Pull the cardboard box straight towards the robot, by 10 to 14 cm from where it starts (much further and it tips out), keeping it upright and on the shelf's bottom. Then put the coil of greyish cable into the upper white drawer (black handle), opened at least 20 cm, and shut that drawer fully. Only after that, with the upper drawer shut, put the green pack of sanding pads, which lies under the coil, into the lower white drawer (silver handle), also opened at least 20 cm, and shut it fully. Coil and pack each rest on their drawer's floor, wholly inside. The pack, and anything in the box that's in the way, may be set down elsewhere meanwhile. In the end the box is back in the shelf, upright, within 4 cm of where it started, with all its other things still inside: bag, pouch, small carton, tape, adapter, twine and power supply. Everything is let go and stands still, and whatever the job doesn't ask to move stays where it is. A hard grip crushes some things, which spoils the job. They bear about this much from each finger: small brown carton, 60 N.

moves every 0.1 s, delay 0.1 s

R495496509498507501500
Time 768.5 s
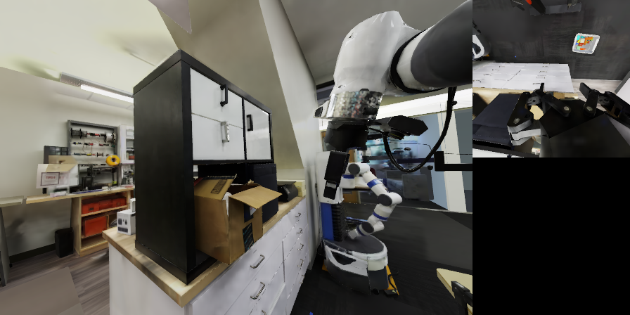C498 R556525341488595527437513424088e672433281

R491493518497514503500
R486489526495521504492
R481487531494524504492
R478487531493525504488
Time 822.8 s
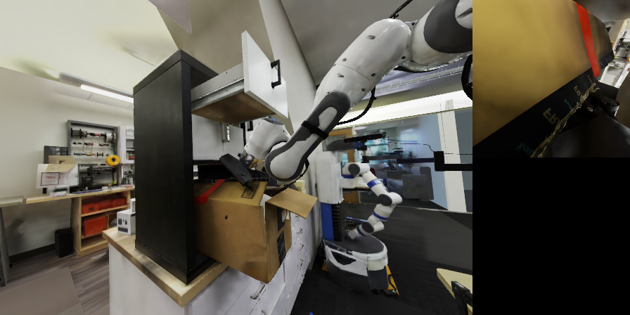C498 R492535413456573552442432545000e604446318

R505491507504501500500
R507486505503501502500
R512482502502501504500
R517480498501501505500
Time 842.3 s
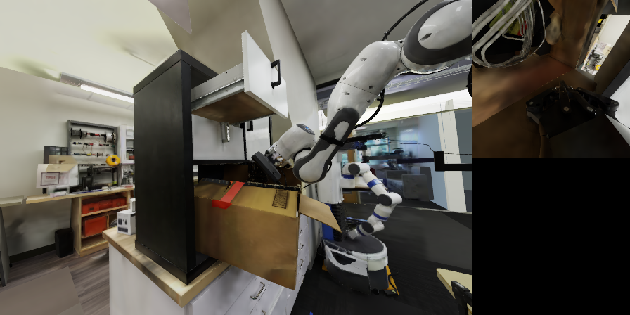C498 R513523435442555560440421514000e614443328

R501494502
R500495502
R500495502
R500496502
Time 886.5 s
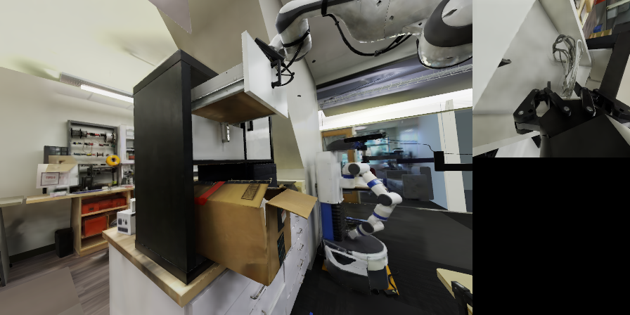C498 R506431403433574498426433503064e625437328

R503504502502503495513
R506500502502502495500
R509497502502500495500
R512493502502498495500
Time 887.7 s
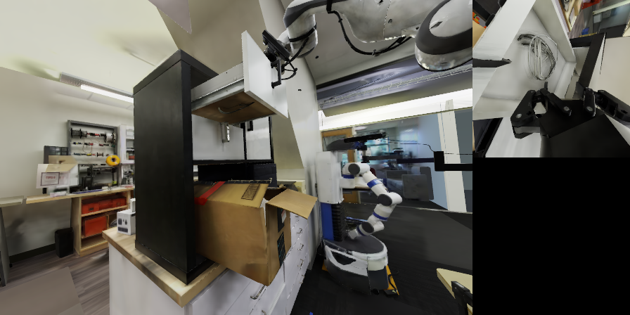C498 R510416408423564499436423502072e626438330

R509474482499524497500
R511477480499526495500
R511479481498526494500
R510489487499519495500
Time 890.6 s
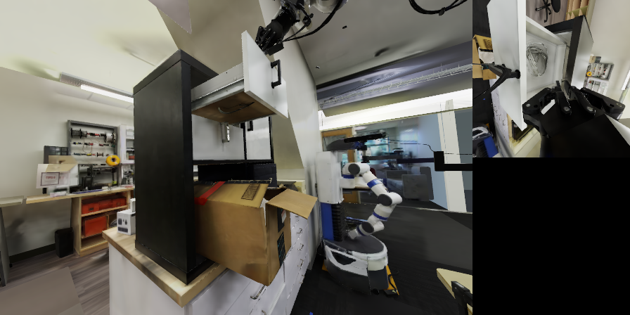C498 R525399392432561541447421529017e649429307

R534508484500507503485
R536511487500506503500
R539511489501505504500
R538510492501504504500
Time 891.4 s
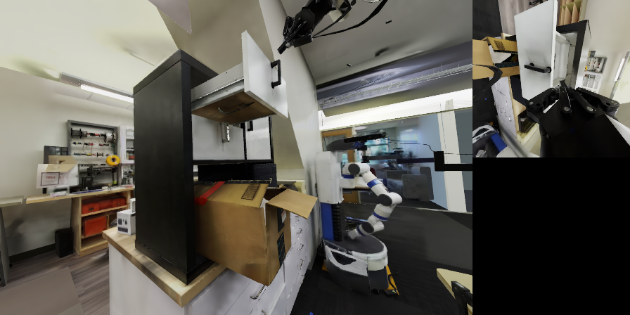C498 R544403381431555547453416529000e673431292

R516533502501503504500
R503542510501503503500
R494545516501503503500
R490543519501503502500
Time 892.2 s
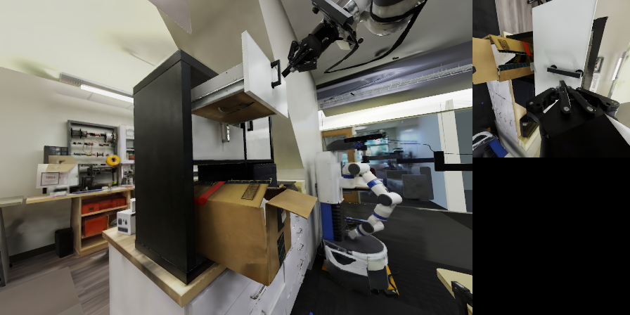C498 R546426380428550548458414527000e682435286

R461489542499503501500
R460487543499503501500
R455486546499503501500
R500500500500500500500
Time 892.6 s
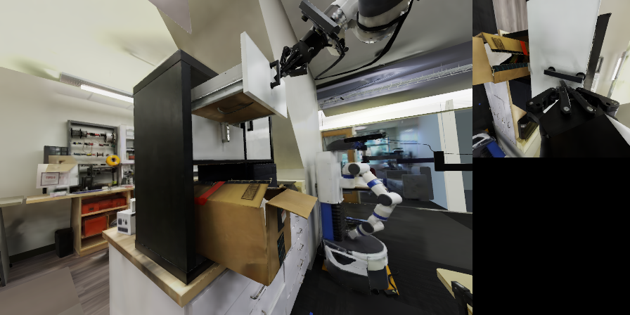C498 R539428383428550548458413526000e678433289

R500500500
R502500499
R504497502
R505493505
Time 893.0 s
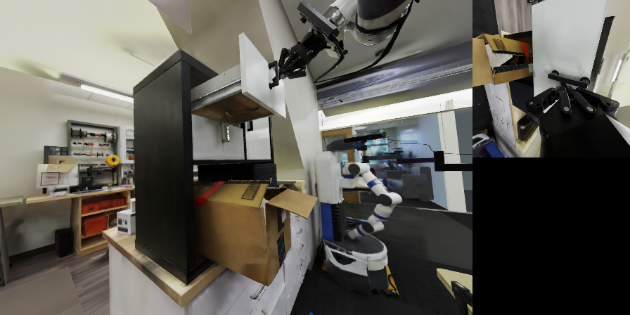C498 R538430382428550548457414525000e678433289

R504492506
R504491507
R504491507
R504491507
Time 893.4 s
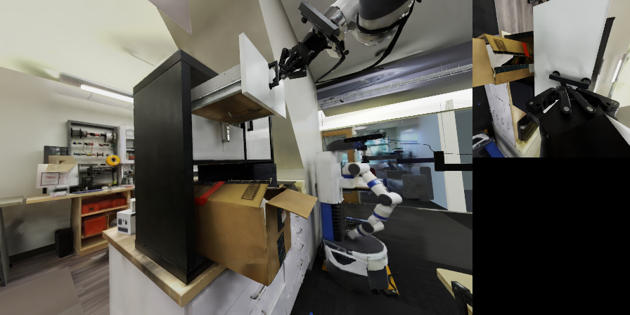C498 R538430382428550548457413525000e678433289

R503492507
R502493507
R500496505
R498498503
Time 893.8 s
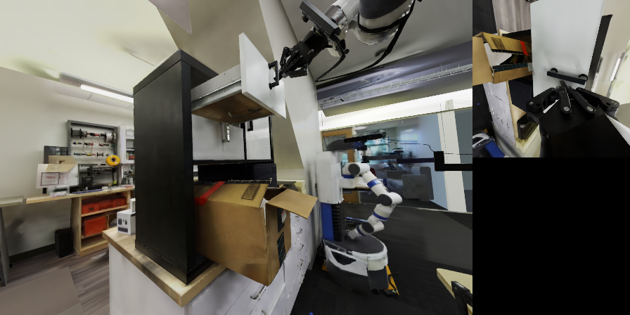C498 R540428383428549549458413525000e678433288

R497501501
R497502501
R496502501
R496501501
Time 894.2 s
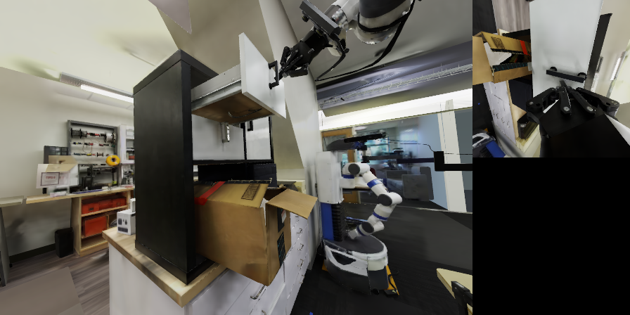C498 R540428383428549549458413526000e678433288

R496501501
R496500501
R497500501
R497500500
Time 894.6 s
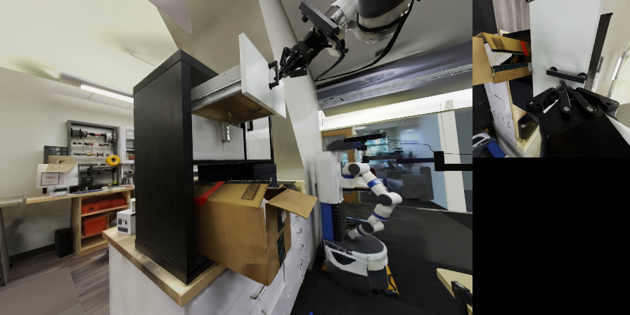C498 R540428383428550549458413526000e678433288

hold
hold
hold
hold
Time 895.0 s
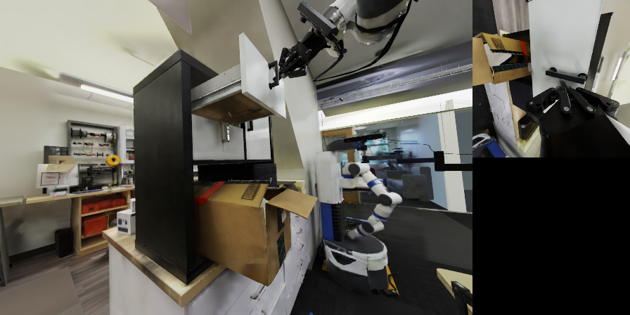C498 R539428384428550548458413527000e677433289

hold
R502499503500501500500
R503498507499502500500
R504497511499503501500
R505497514498504501500
R503498514499504501500
R500500511499503501500
R498500509
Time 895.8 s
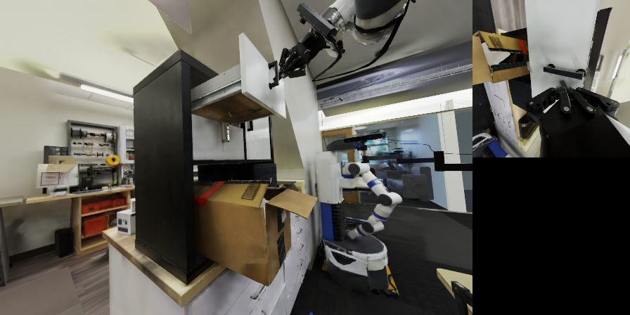C498 R540427386429550549459413528000e676433289

R496500509
R494500511
R493500512
R491500513
R490500514
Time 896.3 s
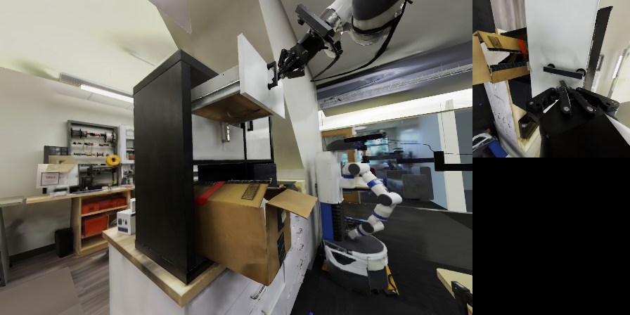C498 R539427387429550549459413528000e676432290

R488500515
R487500516
R485500518
R483500519
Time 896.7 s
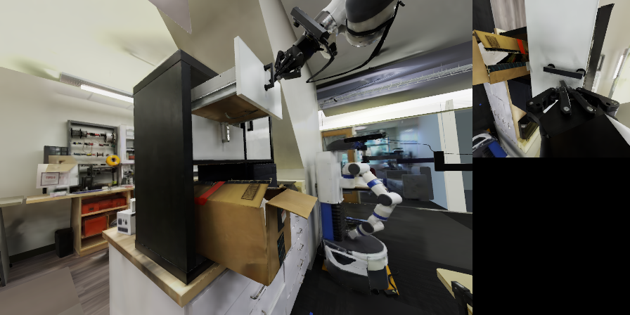C498 R536427389429550549459414528000e673431291

R482500520
R481500521
R480500521
R480500521
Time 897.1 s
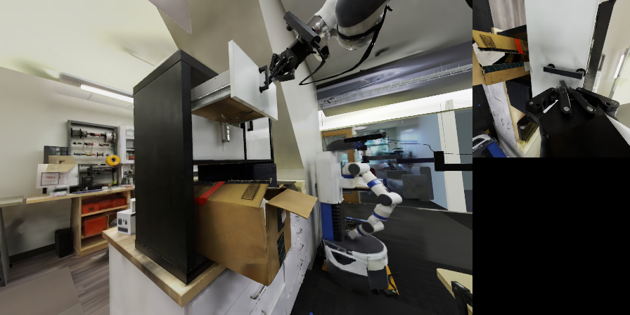C498 R532427392429550549459414529000e668430294

R480500521
R480500521
R481500520
R481499520
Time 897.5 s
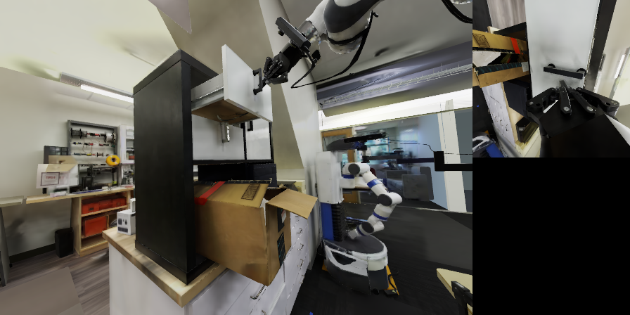C498 R527427395429551549459414529000e664429297

R482499520
R483499518
R485499517
R490499514
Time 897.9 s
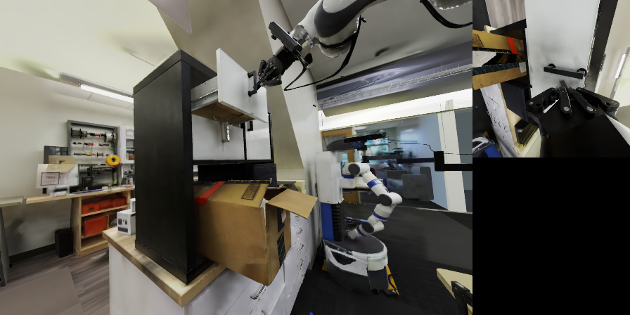C498 R522427399429551549459414530000e659428300

R491499513
R492498512
R491498513
R490498513
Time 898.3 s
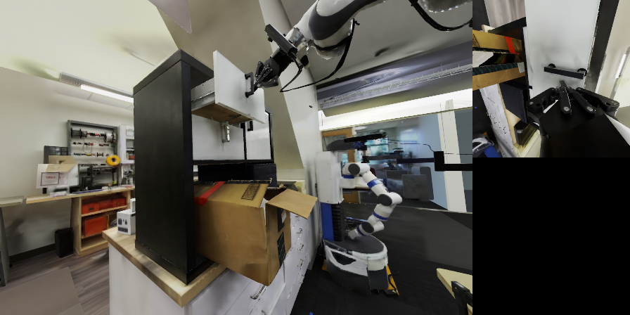C498 R520428400429551549459414530000e656428302

R492498512
R494498511
R496498509
R498498508
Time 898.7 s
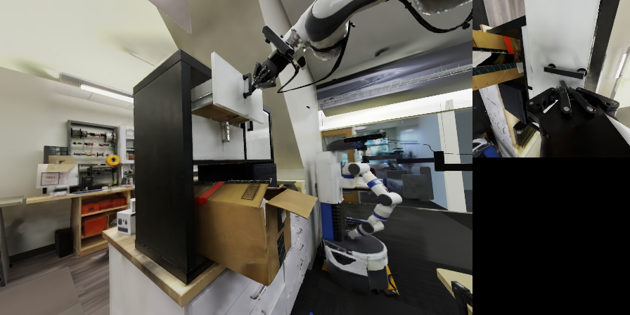C498 R518428402429551549459414530000e654428303

R499498507
R500498505
R500499503
hold
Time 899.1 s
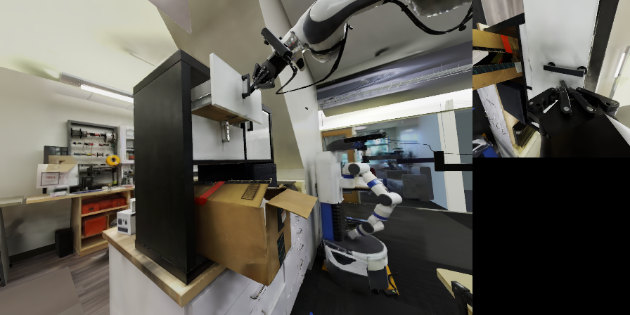C498 R518427403429550550460413530000e653428304

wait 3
R499499501
R497500502
R494500504
R491500506
R487500509
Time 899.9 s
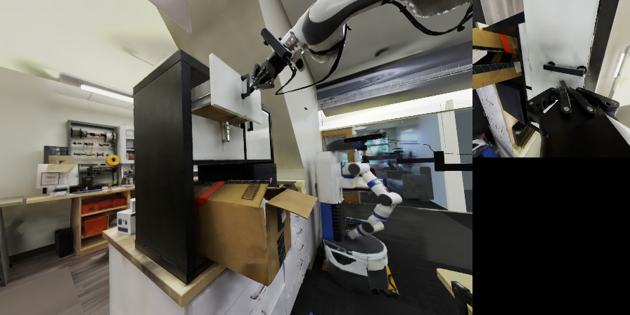C498 R517427404429550550460413529000e653428304

R484500511
R480500514
R477500516
R474500519
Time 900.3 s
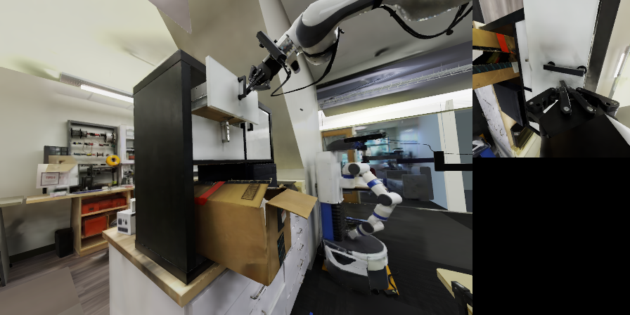C498 R514427406429549550460413529000e650428306

R472500520
R469500523
R468500523
R475500518
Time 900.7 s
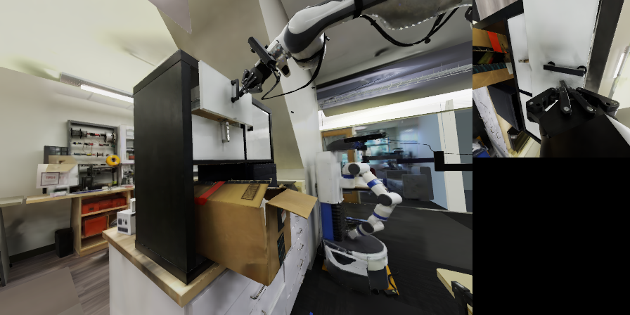C498 R506427412429549551461413529000e641429311

R478500516
R482500513
R485500511
R488500508
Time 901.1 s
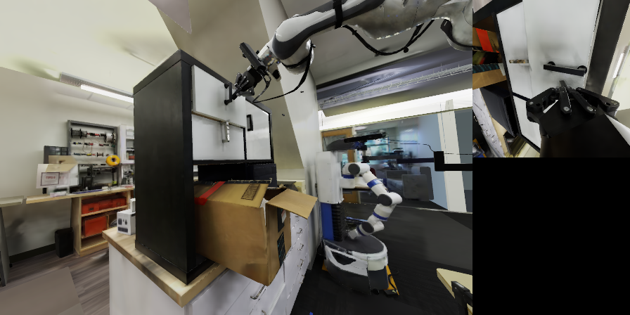C498 R499427417429548551461412528000e634432316

R490500507
R491500506
R492500506
R492500505
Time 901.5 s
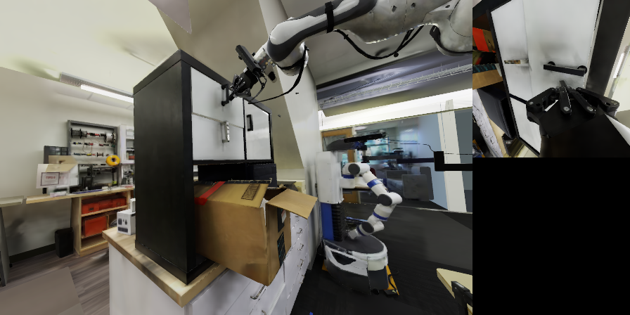C498 R496427419429548551461412528000e630433319

R493500505
R494500505
R494500504
R494500504
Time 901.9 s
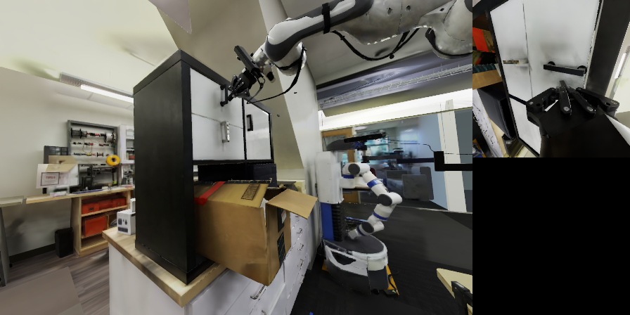C498 R495427420429549550460413529000e629434320

R494500504
R494500504
R494500504
R494500504
R494500504
R494500504
R494500504
R494500504
R494500504
R494500504
R494500504
R504508496498500497500
R515515488496500495500
R524523481494500492500
R533530474493500490500
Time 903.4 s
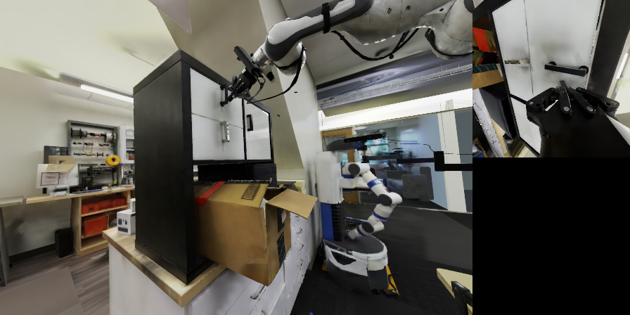C498 R495428420430550550459414530000e629434320

R542533467492500489500
R546532464492500489500
R544538465492500490514
R539545467492500490508
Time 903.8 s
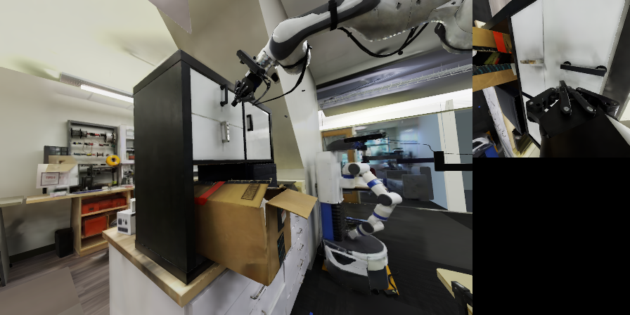C498 R501436416434560546452420535001e633432317

R533547471493500490506
R527552476493500491504
R522553479493500491509
R520554480493500491509
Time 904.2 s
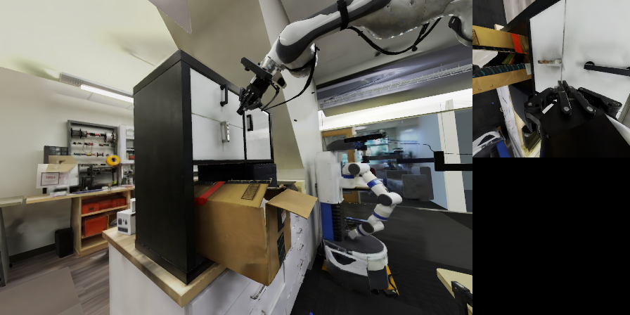C498 R506447412438566542447425540008e637430314

R519553481493500492508
R518552481493500492508
R517551482493500492508
R516552483492500493509
